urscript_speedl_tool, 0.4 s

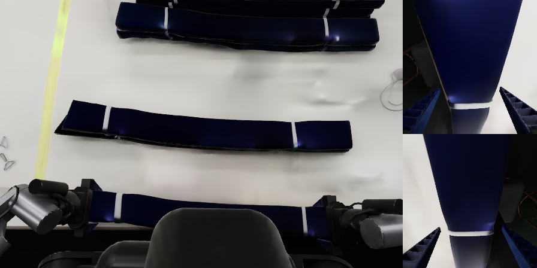R 372 938 -67, -14 99 0, 1 0 -100, 103. L -341 936 -17, 13 99 -1, 5 0 100, 102. Camera 1003, 0 97 24, 100 0 0

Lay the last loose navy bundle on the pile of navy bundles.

speedl(in_tool([0.007, -0.001, 0.034, 0.00, 0.04, 0.00]), a=5) # right
rq_move(0) # right
speedl(in_tool([0.003, 0.000, 0.036, 0.01, 0.02, 0.00]), a=5) # left
rq_move(0) # left
